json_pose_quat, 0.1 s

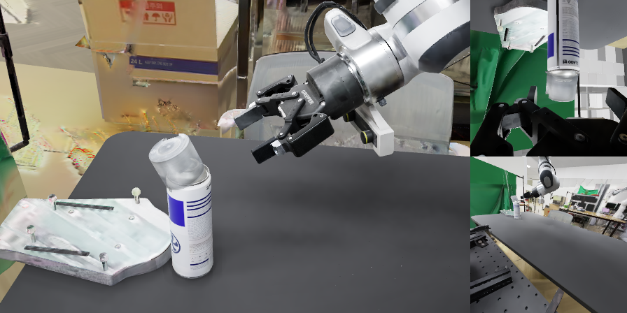R 522 354 206, -39 80 -46, -90 -44 1, 84. Camera -153 218 617, 82 18 -54, 22 -98 0
{"arm": {"position": [0.522, 0.354, 0.206], "rotation": [0.271, -0.722, 0.456, 0.444], "gripper": 0.084}}

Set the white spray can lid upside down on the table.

{"arm": {"position": [0.511, 0.378, 0.198], "rotation": [0.308, -0.669, 0.434, 0.518]}}
